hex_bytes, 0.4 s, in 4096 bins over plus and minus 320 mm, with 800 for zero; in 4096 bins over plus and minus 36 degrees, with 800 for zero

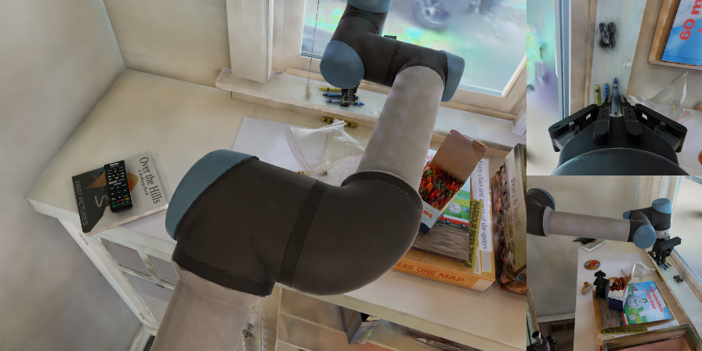R 191 670 726, 2 98 17, -13 17 -98, 15. Camera 770, 0 80 60, 100 0 0

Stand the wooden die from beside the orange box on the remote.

80187673580480E8C39CA
